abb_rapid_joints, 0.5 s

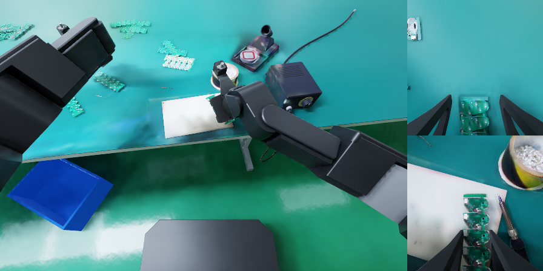R joints -35 20 61 -103 -32 -36 69, 558 -24 37, 53 27 -81, 46 -89 0, 33. L joints 59 -23 -52 43 66 68 -46, 731 406 31, 28 43 -86, 83 -56 -1, 61. Torso joints 100. Base. Camera 219 26 460, 50 0 -87, 0 -100 0
T_ROB_R: MoveAbsJ [-35.2,20.1,61.4,-103.3,-31.8,-35.9,68.7], vmax, fine, tool0;
T_ROB_R: g_MoveTo 32.8;
T_ROB_L: MoveAbsJ [59.4,-23.0,-52.4,42.9,66.2,67.9,-46.0], vmax, fine, tool0;
T_ROB_L: g_MoveTo 61.1;
Set_torso [100.0];
Set_base [0.0,0.0,0.0];

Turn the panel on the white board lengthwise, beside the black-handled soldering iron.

T_ROB_R: MoveAbsJ [-33.5,16.3,61.4,-103.2,-21.5,-49.9,74.2], vmax, fine, tool0;
T_ROB_R: g_MoveTo 26.7;
T_ROB_L: MoveAbsJ [58.2,-21.7,-48.3,40.5,62.0,65.9,-46.1], vmax, fine, tool0;
T_ROB_L: g_MoveTo 61.9;
